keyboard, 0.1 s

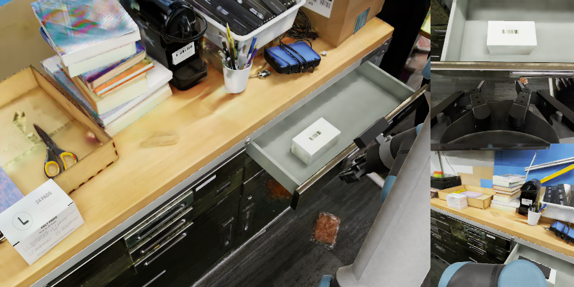R 354 917 617, -29 89 35, 75 -1 66, 60. Camera 1176, 0 80 61, 100 0 0

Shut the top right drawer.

> a3 f1 w3 x1
